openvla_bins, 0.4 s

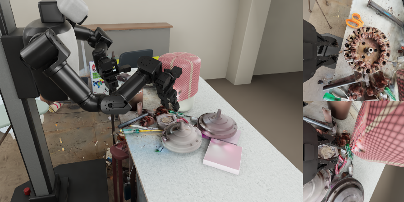R 109 45 1236, 22 57 79, 82 34 -47, 41. L -210 11 1354, 12 82 55, 52 42 -75, 26. Camera 720, 2 -87 -49

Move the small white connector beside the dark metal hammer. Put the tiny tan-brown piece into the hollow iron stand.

130 128 132 128 126 129 110 130 131 124 130 127 127 69
